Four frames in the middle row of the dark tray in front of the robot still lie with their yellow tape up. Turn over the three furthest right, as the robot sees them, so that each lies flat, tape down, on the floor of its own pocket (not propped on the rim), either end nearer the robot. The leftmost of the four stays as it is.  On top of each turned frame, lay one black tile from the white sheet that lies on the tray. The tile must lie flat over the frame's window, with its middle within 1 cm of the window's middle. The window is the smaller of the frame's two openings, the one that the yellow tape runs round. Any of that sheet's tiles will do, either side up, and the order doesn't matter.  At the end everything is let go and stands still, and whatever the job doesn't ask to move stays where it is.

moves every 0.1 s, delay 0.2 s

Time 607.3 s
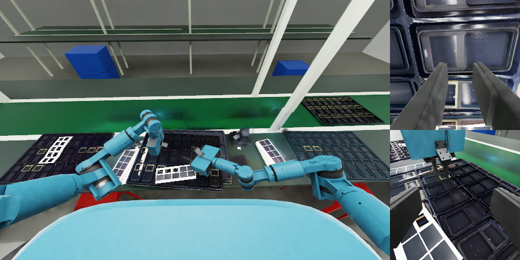C549 R488654344424537553557500582067e621616304 L443678361501600500490500400024e395623307 E500548

L488493502
L489493502501501501500
L489493502
L489493502500501500500
L489493502
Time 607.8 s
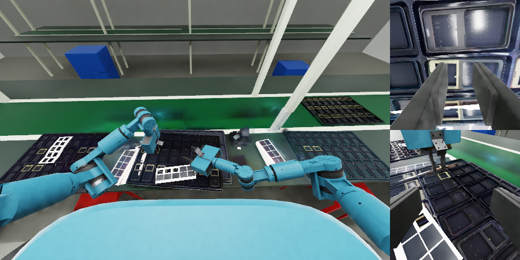C549 R488654344424537553557500582067e621616304 L437675362501600501488501401024e390622307 E500548

L489492502500501500500
L494495501
L498499501
hold
hold
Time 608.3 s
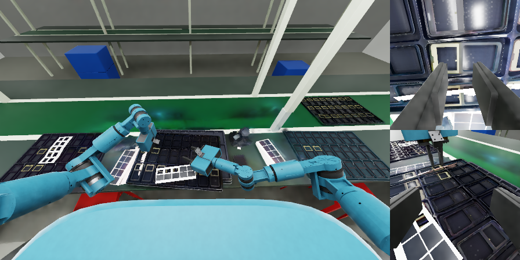C549 R488654344424537553557500582067e621616304 L433672362501600501486501401024e387621308 E500548

L500505500
L500510500
L500512499
L500512499
L500512499
L500512499
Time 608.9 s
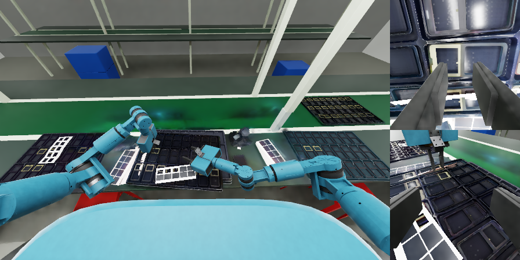C549 R488654344424537553557500582067e621616304 L433675363501600501486501401024e387622307 E500548

L499513499
L499513500
L500511500
L500508499
L500506499
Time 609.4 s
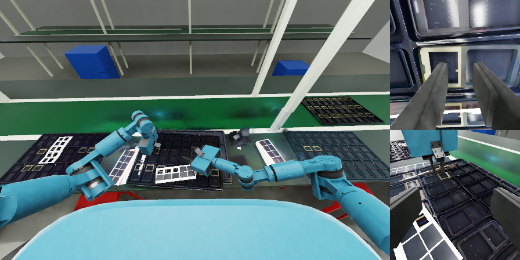C549 R488654344424537553557500582067e621616304 L433682363501600501486501401024e387624305 E500548

L500505500
L500503500500500500484
L500501500500500500484
L500500500500500500493
hold
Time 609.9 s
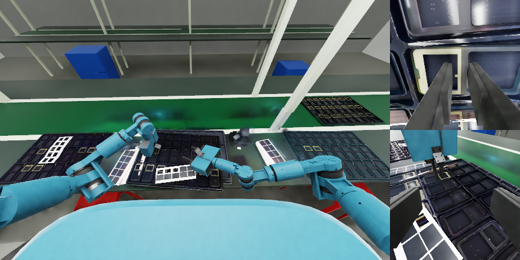C549 R488654344424537553557500582067e621616304 L433684363501600501486501401013e387624305 E500548

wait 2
L500494500
L500488500
L503488500
L506489499
L510493498
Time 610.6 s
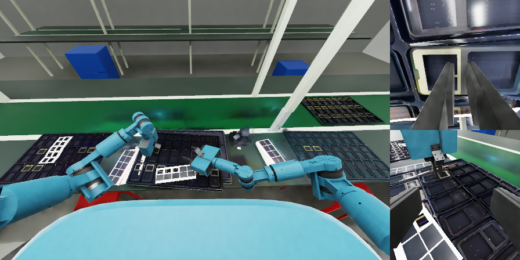C549 R488654344424537553557500582067e621616304 L433682362500600500486501401011e387624305 E500548

L513497499
L514499498
L514499498
L514499498
L514499498
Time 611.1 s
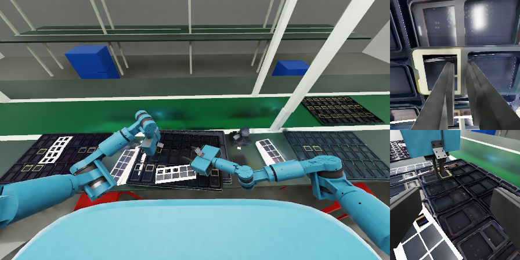C549 R488654344424537553557500582067e621616304 L438680361501600501486501401011e391623306 E500548

L513499497
L513499497
L514499498
L514499498
L514499498
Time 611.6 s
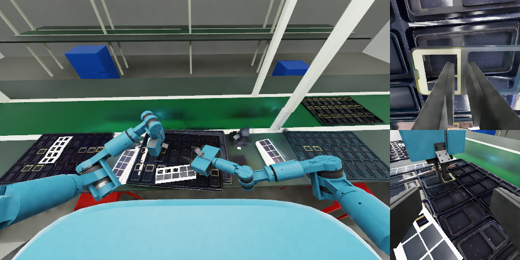C549 R488654344424537553557500582067e621616304 L444680360501600501486501401011e395623307 E500548

L513499498
L513497498
L513496498
L513495497498494499500
L513494497496488498500
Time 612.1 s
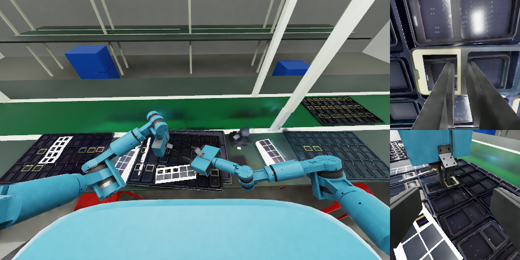C549 R488654344424537553557500582067e621616304 L451679359501600500486500401011e400623307 E500548

L513492498495485497500
L512491498494484497500
L511491498494484498500e507490507
L512491498495484498500e504490507
L511491500495484498500
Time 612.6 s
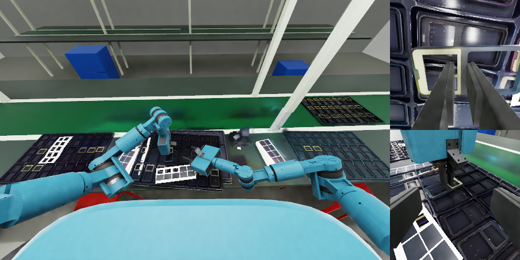C549 R488654344424537553557500582067e621616304 L458676357505600492510492401011e408621308 E500548

L512492499494484497500
L512492498495485497500
L512492498495485497500
L512492498494484497500e499493505
L511491498494484497500e496493506
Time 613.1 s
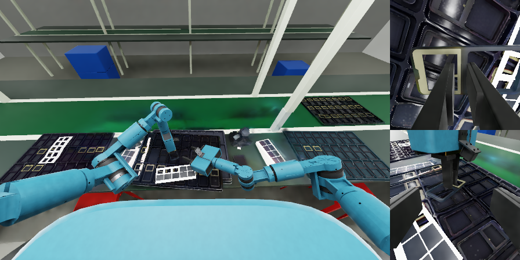C549 R488654344424537553557500582067e621616304 L464672357513598485538481410011e412618310 E500548

L509491499495484498500
L511492498495484498500
L512492498495485498500
L512492498495484497500e496497503
L512491498494484497500e493497503
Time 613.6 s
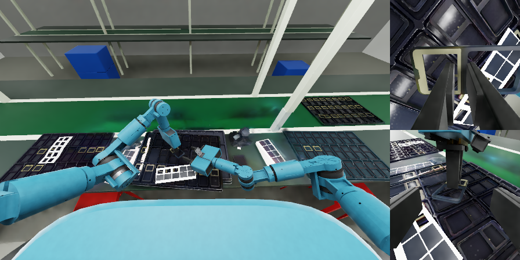C549 R488654344424537553557500582067e621616304 L470667356523595481563470428011e413616311 E500548

L508492499494485498500
L505495500497491499500
L502499500
hold
hold
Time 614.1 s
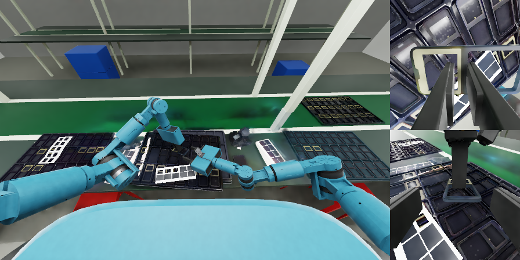C549 R488654344424537553557500582067e621616304 L474664355531593479576463447011e412616311 E500548

R496503502 L501498495
R493506505 L501496491501500500500
R492507505 L502496492
R492506505 L504496494501500501500e491499502
R492506505 L504497496e489496505
R492506505 L501498498
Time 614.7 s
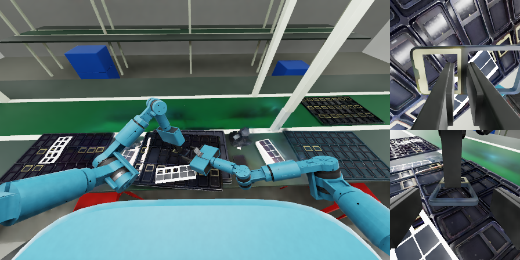C549 R486656346425538554558500582067e619616304 L475662353531593480576463446011e413618310 E500548

R495504503e496506496 L501498499
R498501500500500500474e499505496
R500500499500500501474 Le494498502
R500500500500500500485 Le494498502
R500500501500500500494
